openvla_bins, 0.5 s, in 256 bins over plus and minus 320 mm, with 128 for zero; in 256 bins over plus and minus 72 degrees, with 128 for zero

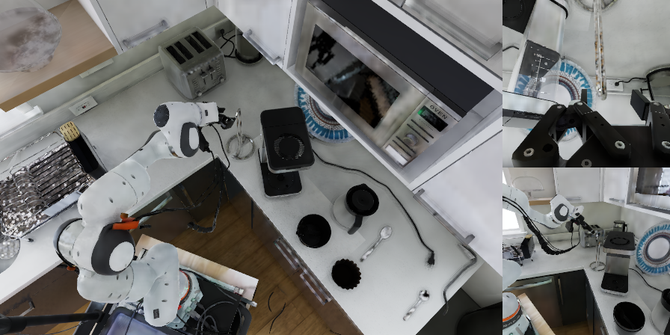R -92 -208 1182, 52 -15 84, -68 -66 30, 59. Camera 1513, 0 -41 -91

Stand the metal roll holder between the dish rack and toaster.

139 125 145 128 128 128 174
